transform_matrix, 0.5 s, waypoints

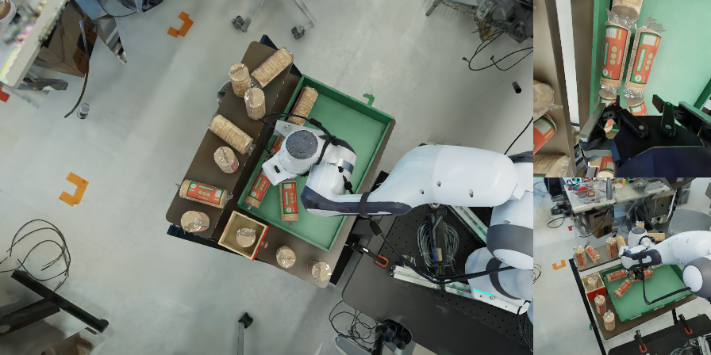R 677 61 94, 0 3 -100, -96 -29 -1, 74. Camera 655 237 1225, 6 -11 -99, -85 -52 0
matrix: 0.295 -0.956 0.001 0.677 -0.955 -0.295 0.029 0.061 -0.028 -0.010 -1.000 0.094; gripper: 0.074

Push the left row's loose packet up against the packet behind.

matrix: 0.571 -0.821 -0.009 0.632 -0.821 -0.571 0.000 0.140 -0.006 0.008 -1.000 0.087; gripper: 0.078
